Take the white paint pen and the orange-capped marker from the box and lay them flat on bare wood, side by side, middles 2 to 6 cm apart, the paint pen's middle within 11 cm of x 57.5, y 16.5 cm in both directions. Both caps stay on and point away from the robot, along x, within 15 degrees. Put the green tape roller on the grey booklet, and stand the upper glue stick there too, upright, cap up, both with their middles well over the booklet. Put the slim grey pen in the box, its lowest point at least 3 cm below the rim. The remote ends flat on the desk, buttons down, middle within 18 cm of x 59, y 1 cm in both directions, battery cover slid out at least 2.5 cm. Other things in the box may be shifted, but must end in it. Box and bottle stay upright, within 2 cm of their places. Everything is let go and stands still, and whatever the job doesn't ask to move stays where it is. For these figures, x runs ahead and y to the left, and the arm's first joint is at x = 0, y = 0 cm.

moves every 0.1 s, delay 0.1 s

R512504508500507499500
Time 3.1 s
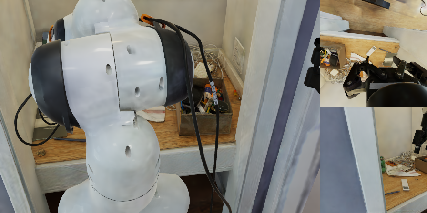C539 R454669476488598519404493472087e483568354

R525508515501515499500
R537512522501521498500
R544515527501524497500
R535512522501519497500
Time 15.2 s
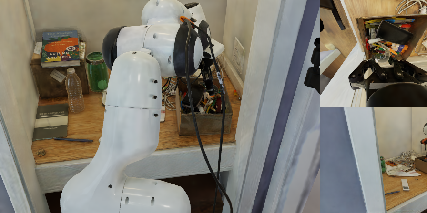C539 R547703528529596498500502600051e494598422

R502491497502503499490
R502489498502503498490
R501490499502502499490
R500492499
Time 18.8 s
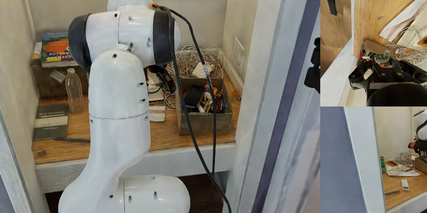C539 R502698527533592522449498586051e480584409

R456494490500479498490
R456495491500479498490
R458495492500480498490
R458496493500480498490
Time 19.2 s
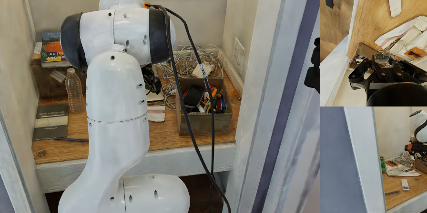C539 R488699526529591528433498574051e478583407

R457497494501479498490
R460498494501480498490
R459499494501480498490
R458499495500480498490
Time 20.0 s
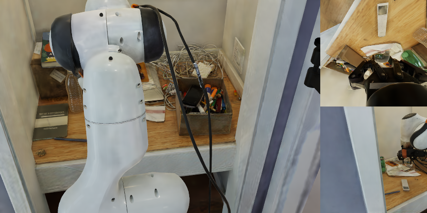C539 R462702526518590539411498546050e474582406

R459504500501480499490
R458506501501479498490
R460506502501480498490
R458507503501480498490
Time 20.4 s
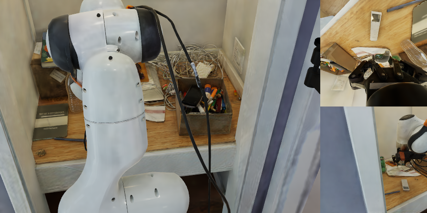C539 R447704525509590543404497526050e472583407

R457506504501480498490
R459505505501481498490
R458505507501480498490
R456505509502479498490
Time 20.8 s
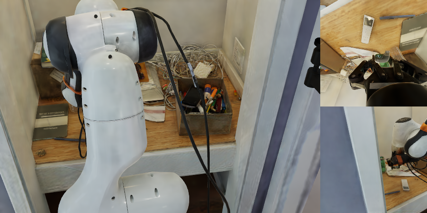C539 R436706523502590544401497510050e470585409

R458505510502480498490
R457506511502480498490
R456507512502480498490
R458506512502481499490
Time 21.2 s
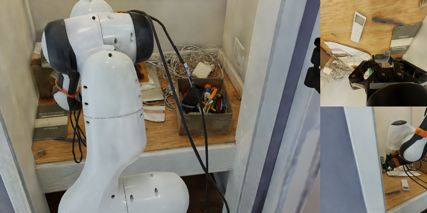C539 R421709523493589544401498488050e468588412

R456506512502481499490
R456507512502480499490
R458506513502481500490
R459511515502482500490
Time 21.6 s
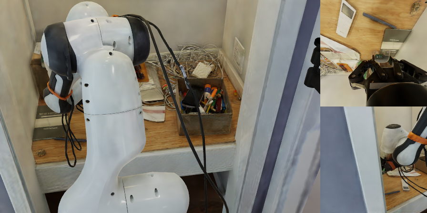C539 R409711523487589544404499472050e467592416

R459515518502482500490
R459518519502483500490
R464526523501486501490
R469532527501490501490
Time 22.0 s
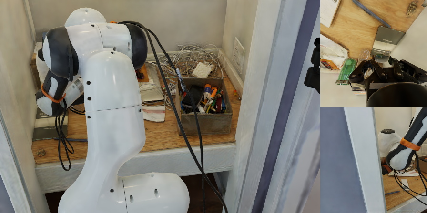C539 R396717525480589541411500455050e465600422

R476532528501493501490
R481533530501495501490
R484530528502497501490
R486526526
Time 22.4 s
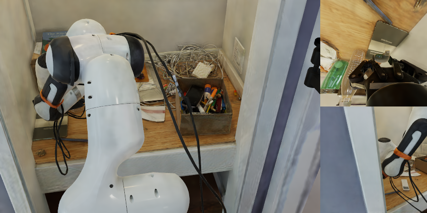C539 R392727529477589540412499452050e463608428

R488521523
R491516521
R494512519
R496509516
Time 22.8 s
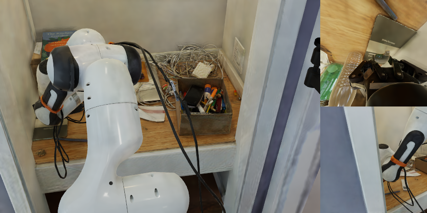C539 R389734533476589540412498452050e461615431

R497508514
R497508513
R498508512
R498508511
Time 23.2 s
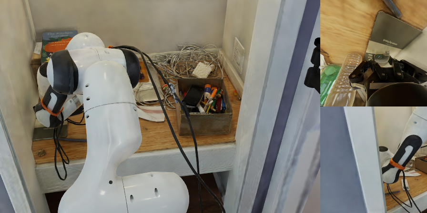C539 R389737534476589540412498452050e460618432

R498506511
R499503510
R499500510
R499498510
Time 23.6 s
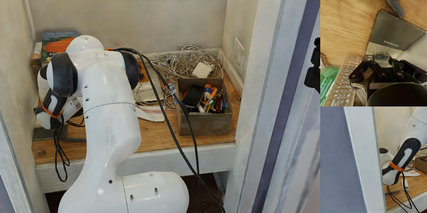C539 R389738534476589540412498452050e459620433

R499498510
R499498509
R500499507
R500500505
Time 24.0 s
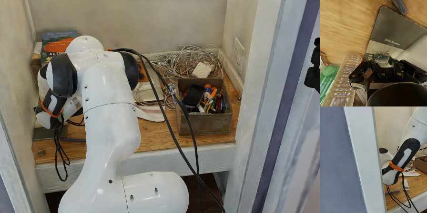C539 R388738536476588541413499451050e459620433

R500500502
hold
hold
hold
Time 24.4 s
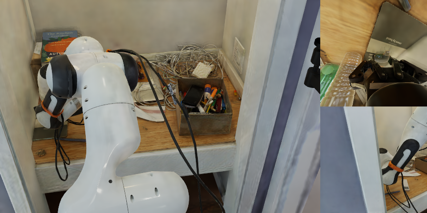C539 R388738536476588542413500451050e459621433

hold
R501500499499500499516
R501500499499500499516
R501500499499500500516
R500500499499500500510
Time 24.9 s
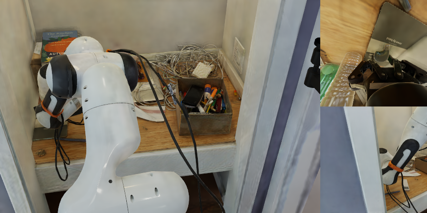C539 R389738536477588541413500451066e459621433

hold
hold
hold
hold
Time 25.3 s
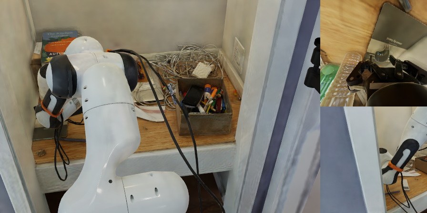C539 R388738536477588541413500451066e459621433

hold
hold
hold
R504486496
R506473492
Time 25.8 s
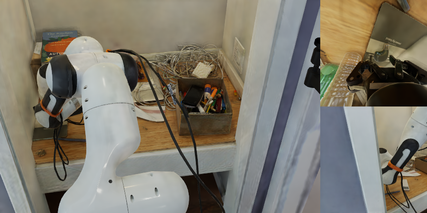C539 R388738536477588541413500450066e459620433

R510460487
R514451480500501499500
R528450468499507499500
R540452458498513498500
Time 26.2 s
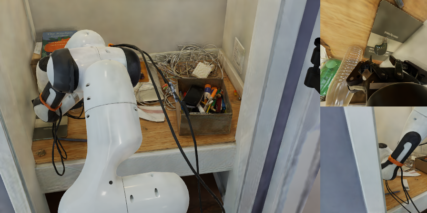C539 R390725535476587542412499452066e461611429

R549466453497518499500
R554477453497522499500
R545486459498520500500
R542489461498520501500
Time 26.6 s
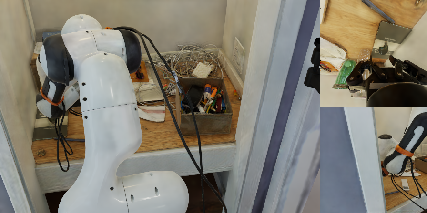C539 R402720527485589543406501466066e461600421

R541491462499521501500
R536491467500519502500
R537490466500519502500
R538489465500520502500
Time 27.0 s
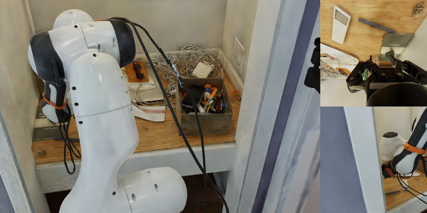C539 R414719519495590543401501487066e459592413

R534489469501517502500
R536489468501518501500
R538489466501520501500
R533490469501517502500
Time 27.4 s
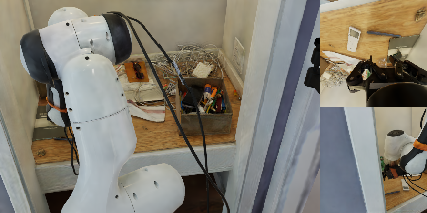C539 R424719512503590543400501504066e458587408

R535492467500519501500
R538493467500520501500
R533494470500518501500
R531502473501517501500
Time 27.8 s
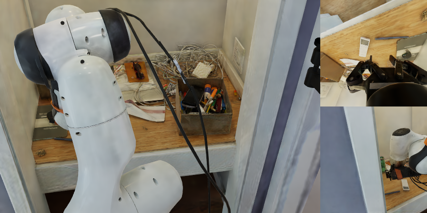C539 R433719506509591541402501520066e458585404

R528508476501516501500
R525512478501515501500
R521512482501513501500
R516513487501510501500
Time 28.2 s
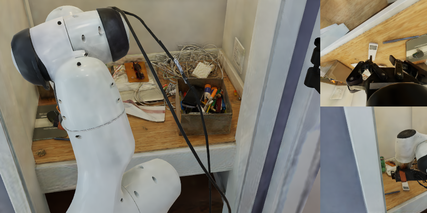C539 R442723500515591539406501535066e457584402

R511513491502508501500
R508512494502506501500
R505511495502505501500
R503510496502504502500
